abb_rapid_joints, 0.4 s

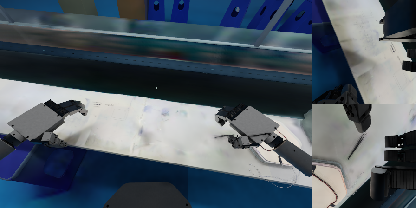R joints -104 45 -111 115 150 -2 46, 457 -359 117, 12 -1 -99, -99 -10 -12, 43, tips -59 -65 138, -69 -114 135, -45 -132 134, -5 -90 65. L joints -95 -35 -54 109 -121 8 -92, 458 319 128, -3 4 -100, 100 -8 -4, 124, tips -62 49 146, -91 185 128, -72 217 121, -11 105 32. Camera 244 -41 623, 56 -1 -83, -1 -100 1
T_ROB_R: MoveAbsJ [-103.8,44.6,-110.7,115.4,150.0,-2.0,46.4], vmax, fine, tool0;
T_ROB_R: g_MoveTo 42.5;
T_ROB_R: Set_thumb [-59.0,-64.8,137.6];
T_ROB_R: Set_index [-68.7,-114.2,135.3];
T_ROB_R: Set_middle [-44.6,-131.9,133.8];
T_ROB_R: Set_ring [-5.5,-90.1,64.6];
T_ROB_L: MoveAbsJ [-94.6,-34.8,-54.5,109.4,-120.6,7.5,-91.6], vmax, fine, tool0;
T_ROB_L: g_MoveTo 124.3;
T_ROB_L: Set_thumb [-61.6,48.6,146.3];
T_ROB_L: Set_index [-90.7,185.3,127.9];
T_ROB_L: Set_middle [-72.3,216.8,120.5];
T_ROB_L: Set_ring [-11.0,104.6,32.3];

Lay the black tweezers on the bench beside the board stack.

T_ROB_R: MoveAbsJ [-104.3,41.4,-111.8,120.6,147.9,2.9,50.4], vmax, fine, tool0;
T_ROB_R: g_MoveTo 44.8;
T_ROB_R: Set_index [-68.6,-114.0,135.2];
T_ROB_R: Set_middle [-44.5,-131.6,133.7];
T_ROB_R: Set_ring [-5.5,-90.2,64.7];
T_ROB_L: g_MoveTo 124.2;
T_ROB_L: Set_thumb [-61.7,48.8,146.3];
T_ROB_L: Set_index [-90.4,184.8,128.0];
T_ROB_L: Set_middle [-72.3,216.9,120.5];
T_ROB_L: Set_ring [-11.0,104.6,32.2];
